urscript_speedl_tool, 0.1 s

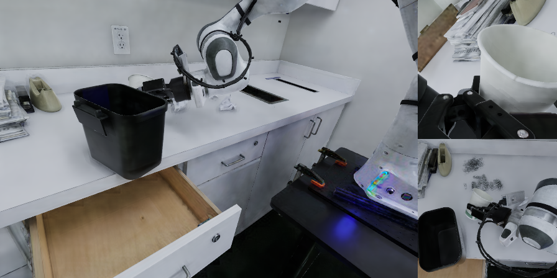R -196 237 614, -95 26 -14, 6 63 78, 77. Camera 334, 6 50 86, 99 -11 0

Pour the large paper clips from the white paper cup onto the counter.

speedl(in_tool([-0.056, 0.006, -0.027, -0.06, -0.08, -0.70]), a=5)
rq_move(33)
